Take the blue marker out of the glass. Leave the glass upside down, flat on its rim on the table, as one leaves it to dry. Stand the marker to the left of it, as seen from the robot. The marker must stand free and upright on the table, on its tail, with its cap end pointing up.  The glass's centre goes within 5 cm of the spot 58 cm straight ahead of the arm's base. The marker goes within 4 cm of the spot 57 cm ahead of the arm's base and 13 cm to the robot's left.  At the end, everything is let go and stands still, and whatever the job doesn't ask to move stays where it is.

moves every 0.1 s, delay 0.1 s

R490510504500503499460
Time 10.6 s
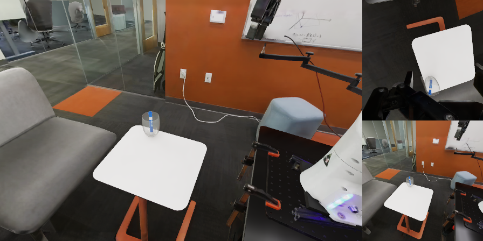C537 R552525378485599495442487420088e649453298

R479520509500505499460
R469529513500508498460
R471527511500507499460
R467528511499507498464
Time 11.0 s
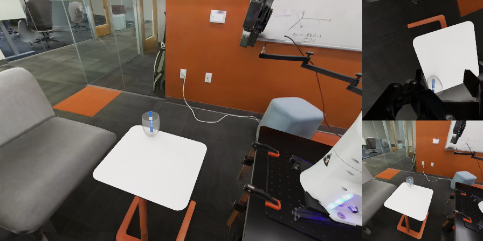C537 R548530380486599495439488422059e645450300

R465528512499508499474
R462529514500509499484
R467522512500508499495
R466523513500508499500
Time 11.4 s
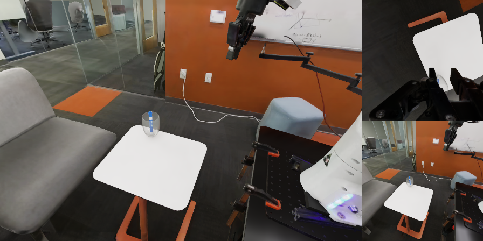C537 R540539383488599496434489426028e636446306

R463523514500509499500
R460526516500510499500
R466522513499508499500
R464524514499508499500
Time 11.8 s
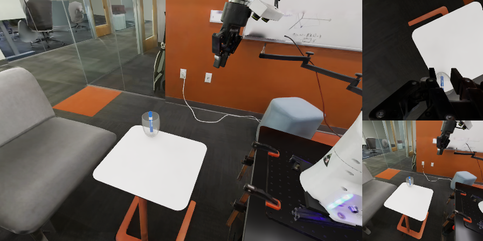C537 R532547386489599497428490431028e626444312

R463525516499509499500
R459527517500509499500
R465523514500508499500
R463525514500508499500
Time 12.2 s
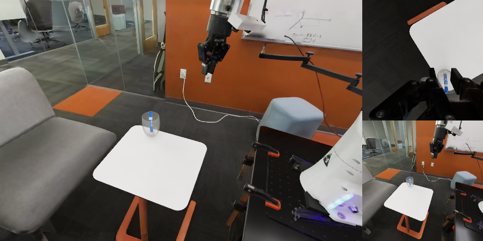C537 R524555390491600498423491437028e615443319

R462526515500509499500
R459528517500510499500
R465523514500508499500
R463525515500508499500
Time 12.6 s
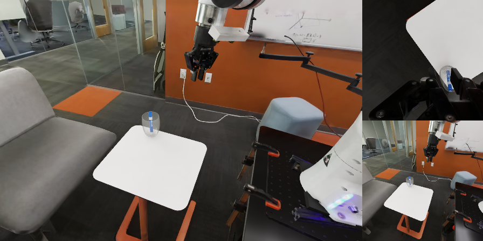C537 R516562393492600498419493442028e604444325

R462527516500509499500
R458529517500510499500
R464525514500508500500
R463526515500508500500
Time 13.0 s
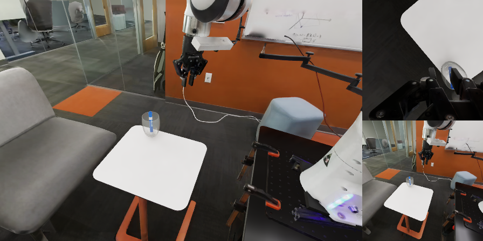C537 R508570397494600499415494448028e593447330

R462528515500509500500
R459530517500510499500
R464525514500508499500
R462527515500508499500
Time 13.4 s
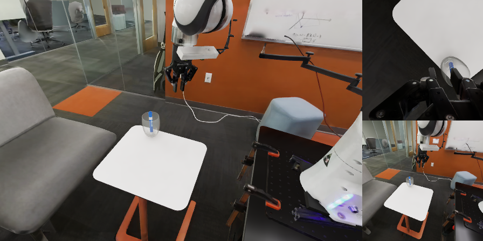C537 R500578400496600499411496455028e582452335

R461528515500509500500
R458530517500510500500
R464525514500508500500
R463527515500508500500
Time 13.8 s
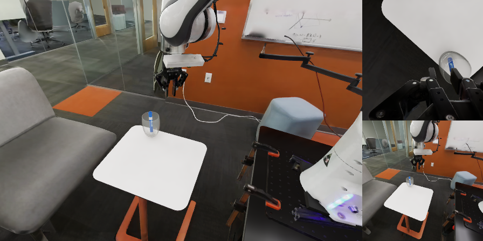C537 R491586404497600499408497461028e573458340

R461529515500509499500
R460530516500509499500
R465526513500508499500
R468524512499507499500
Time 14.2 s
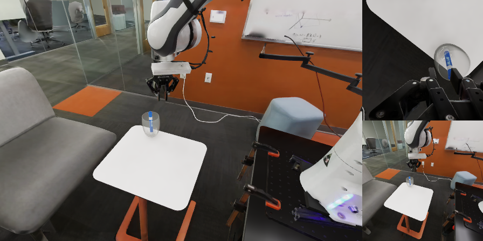C537 R483594408498600500405498468028e564466344

R472520510499507499500
R475516509499506499500
R478513507498506498500
R482511505498505498500
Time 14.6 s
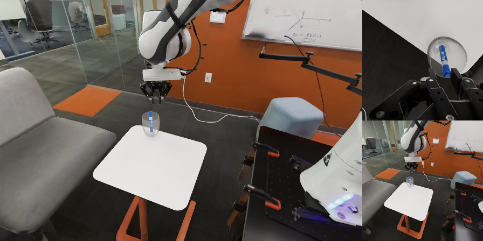C537 R476601411498600501404499473028e558474346

R484509504498504498500
R486507504499504499500
R488506503499504499500
R489506502499504499500
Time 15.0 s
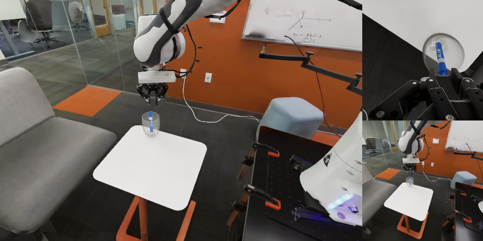C537 R472604412499600501403499475028e555478348

R489506502499504498500
R491504501498503498500
R493502501499503498500
R495501500
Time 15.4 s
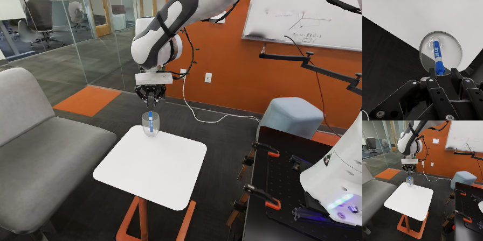C537 R470606413499600500403499477028e553481349

R497499500
R498499499
R498498499
R498499500
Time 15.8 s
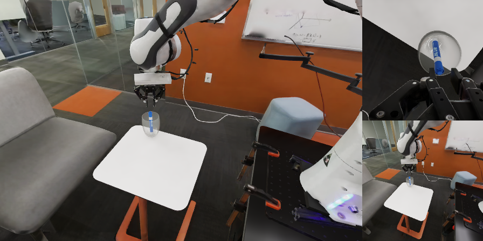C537 R470606413500600500402500478028e553482349

hold
hold
hold
hold
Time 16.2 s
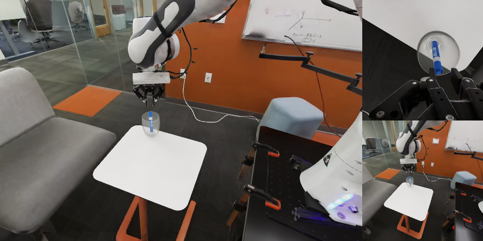C537 R469606413501600500402501479028e552482348

hold
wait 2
R499514501499499501500
R498526502
R497534504
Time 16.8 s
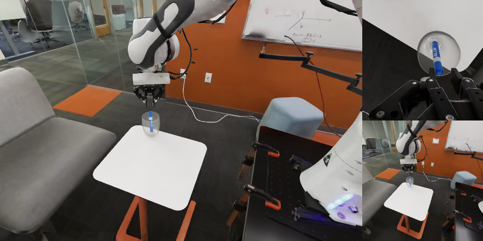C537 R469607413501600499402501480028e551483349

R496536505
R494532507501498502500
R494526507501498503500
R493516506501498503500
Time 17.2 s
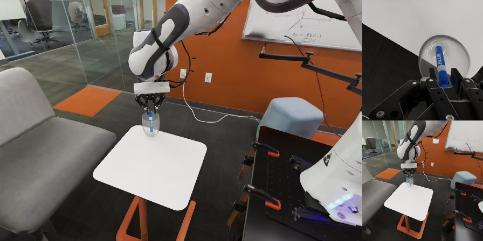C537 R470617412503600498402503480028e549488350

R494512506501498504500
R494510505501498504500
R494510505501498504500
R495511504500498503500
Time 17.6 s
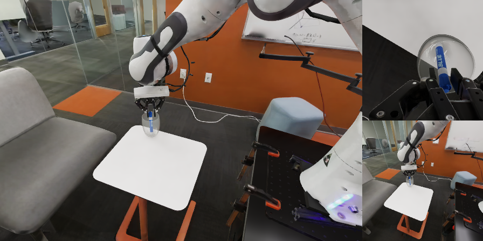C537 R470621413503600499402503480028e548491350

R495512504500498503500
R495512504500498504500
R495510504500498504500
R495507504500498504500
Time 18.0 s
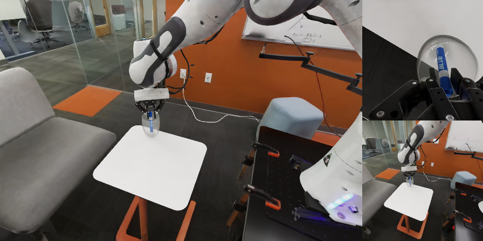C537 R470623413504600499402503480028e547493351

R494504504500498504500
R494503504500498504472
R494502504500498504472
R496502503500498503475
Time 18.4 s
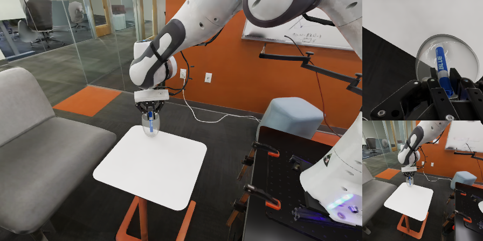C537 R469624413502600499402502480020e547494351

R499502502500498502484
R499502501500499501484
R500502500500499500484
R501502499
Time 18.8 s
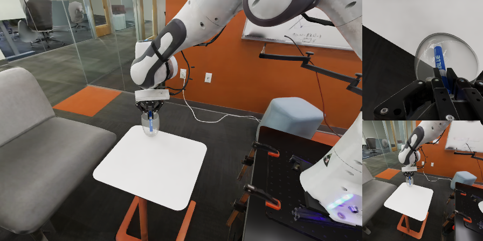C537 R468624414500600499402500478016e547494352

R501502499
R501502499
R501502499
R501502499
R501502499
R501502499
R501502499
R501502499
R501502499
R501502499
R501502499
R501502499
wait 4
R501478499500505500490
R501454499500510500490
R501431499500515500490
R502410498500518499490
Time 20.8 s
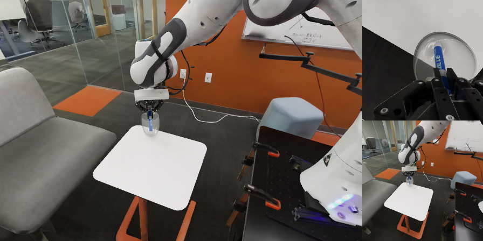C537 R467622415499600500402499481016e548493352

R506421495499514499490
R510422486499515498490
R513426478500517498490
R515443464502516497490
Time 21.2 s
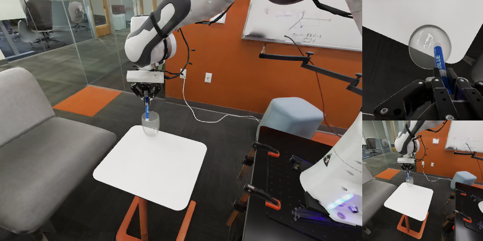C537 R465603416498600501400498494016e551484348

R515458452503513497490
R517472445505511496490
R518480457504509497490
R517482461506509498490
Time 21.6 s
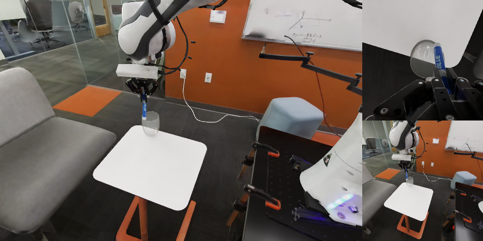C537 R465595403501600504400501504016e553476340

R517482462507509499490
R516481459508509499490
R514481465506508500490
R514480463506508500490
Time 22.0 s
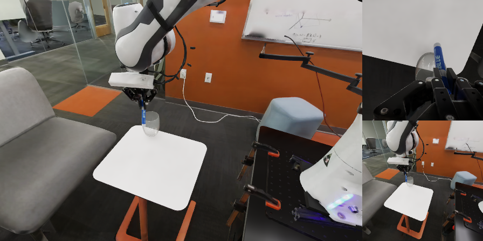C537 R465596391503599509401502510016e553472332

R514480462506508500490
R514481458507509500490
R513481466506508500490
R512481465506508500490
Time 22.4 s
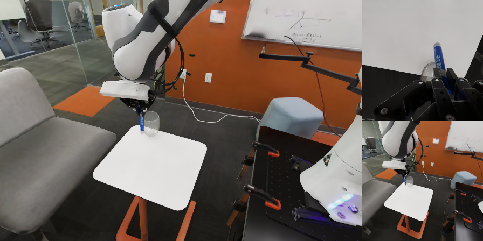C537 R466595379505599515401503515016e554469325

R512481464506508500490
R512481460507509501490
R512482468505508501490
R512482466506508501490
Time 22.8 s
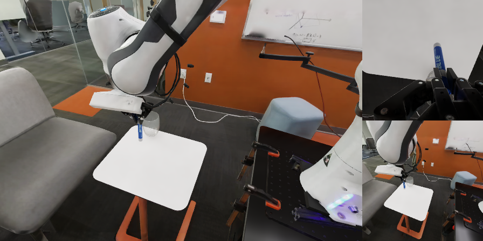C537 R466595367507598520402503521016e555467318

R513482465506508500490
R513481460507509500490
R513481468505508499490
R514488468505509499490
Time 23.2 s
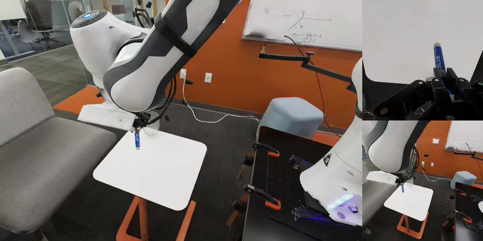C537 R466596355508596525403501525016e556466312

R514494470506509498490
R514500468507510498490
R512513476507510498490
R510525487507509499490
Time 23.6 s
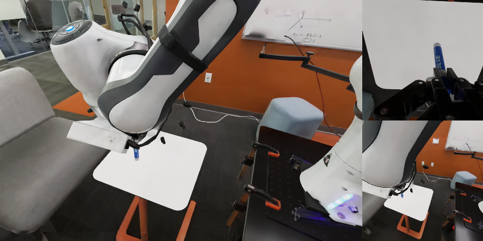C537 R467598343510595529405501531016e556467306

R508533498506508499490
R504524506505507500490
R498525508505506501490
R495524506504506501490
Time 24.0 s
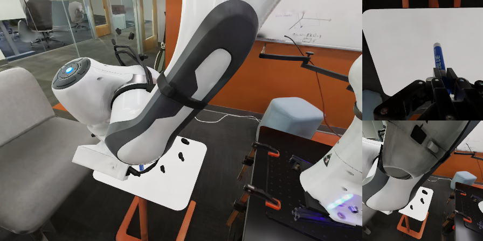C537 R471610340514594532407502536016e552472302

R493524505503506502490
R493523503503505502490
R493514502502505502490
R492510500501504502490
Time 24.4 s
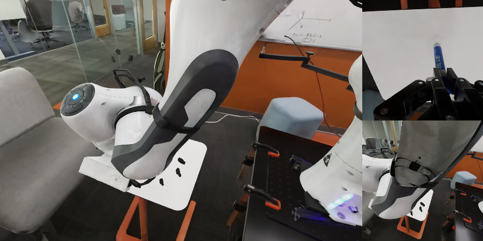C537 R471620341516592535408501538016e547479300

R492506500500504502490
R492504499500504502490
R493501499499504502490
R494500499499504503490
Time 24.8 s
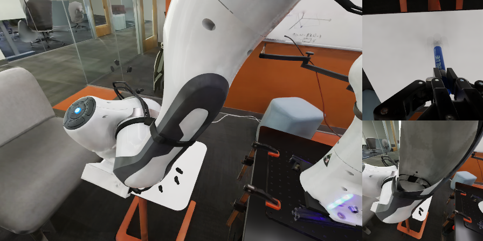C537 R471625341516592536408501538016e545483300

R494500499499504503490
R494500500499504502490
R495501500499504502490
R495503500499504502490
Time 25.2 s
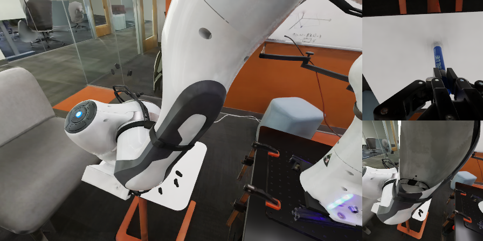C537 R471626341516592536408501538016e544484299

R495503500499504502490
R495503500499504502490
R495503500499504502490
R495503500499504502490
R495503500499504502490
R495503500499504502490
R495503500499504502490
R495503500499504502490
R495503500499504502490
R495503500499504502490
R495503500499504502490
R495503500499504502490
R495503500499504502490
R498503500499502501490
R500502500500500500490
R500502500500500500533
R500502500500500500533
R500502500500500500533
R498498501500500500523
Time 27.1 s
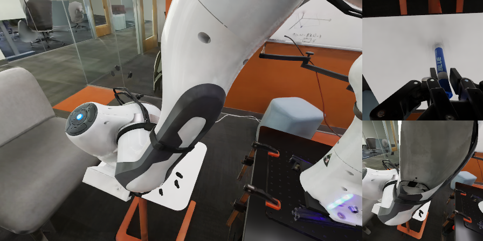C537 R472628341516592536408501538031e544484299

R496493501500501501513
R495491501
R498491502
R501493502
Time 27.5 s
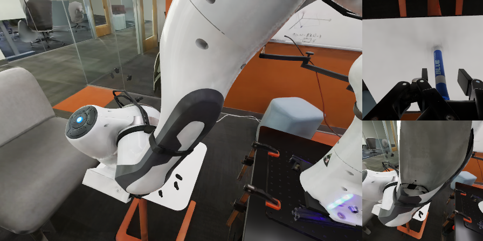C537 R470628341515592536407501538049e543485299

R503494502
R503495501
R504496500
R505497499
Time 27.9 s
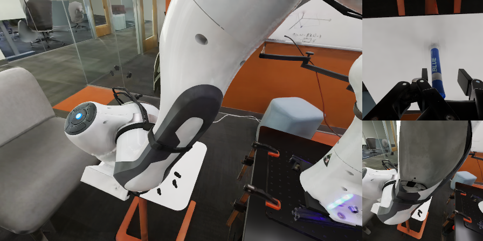C537 R470627342515592536408500538049e543485300

R506498499
R507478506494502503540
R507456513488504507540
R508453525483505511536
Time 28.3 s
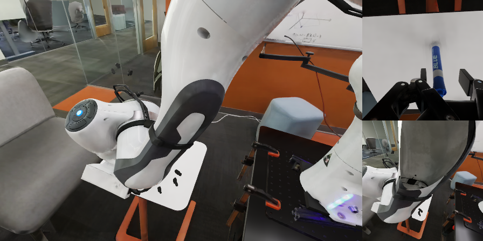C537 R470625343515593535408500540057e545482301

R509457532478505515526
R510473525481503513517
R511487527482503513507
R510496527482503513500
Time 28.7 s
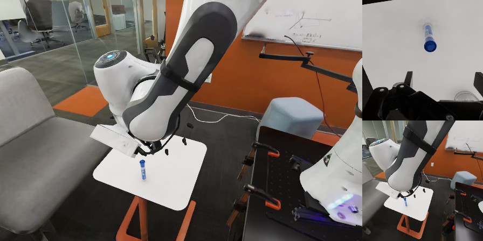C537 R473613353506598518411497546088e552471314

R506501521485502512500
R506501529485502513500
R506499534484503514500
R504499529487503512500
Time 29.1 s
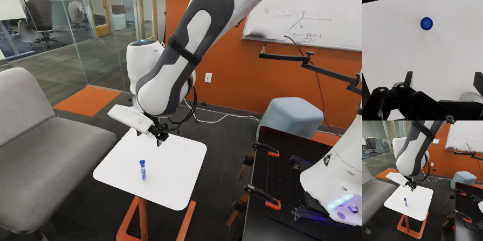C537 R476612361496600501414496550088e556467326

R505498535486504513500
R505498537485504514500
R503499530487503512500
R505499536487504513500
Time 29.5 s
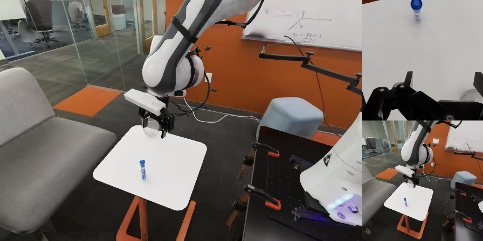C537 R479611371485598486417495555088e562466339

R504499537485505513500
R502501529486504511500
R501502534485504512500
R499504538483505513500
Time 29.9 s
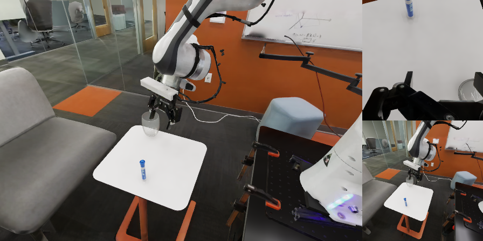C537 R483609382473593475420493560088e568466350

R496507533485504512500
R497508538484505512500
R496509542482506514500
R494509535485505512500
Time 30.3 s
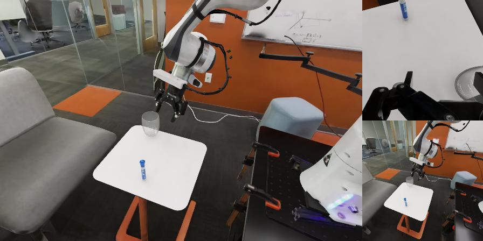C537 R486608391463585463423495564088e574469360

R495509541484506514500
R495510543482507515500
R493510536485506513500
R493516538485507514500
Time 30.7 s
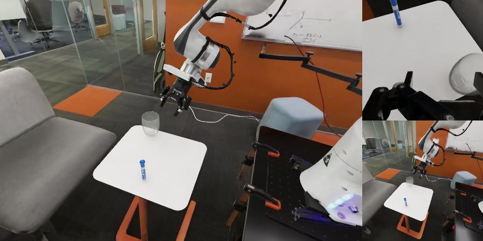C537 R489607401452574452427497568088e579475369

R492520539483509516500
R490528537482511519500
R490535537481513520500
R488546531483515521500
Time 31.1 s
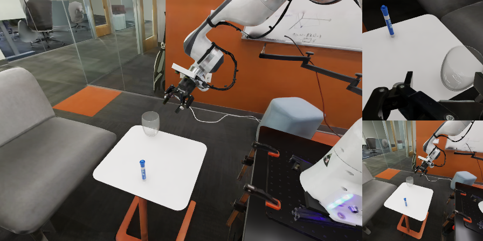C537 R490609409440559446432499574088e583485379

R485554525484516522500
R482558517486517521500
R481557512488516519500
R482553510490515516500
